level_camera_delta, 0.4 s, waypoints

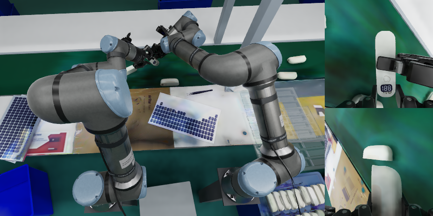R -73 852 777, -69 63 -34, 51 77 39, 39. L -75 809 728, 51 77 40, 60 -64 47, 30. Camera 949, -1 88 47, 100 1 0

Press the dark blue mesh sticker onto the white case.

R501500500500500500461 L498498498500500500501
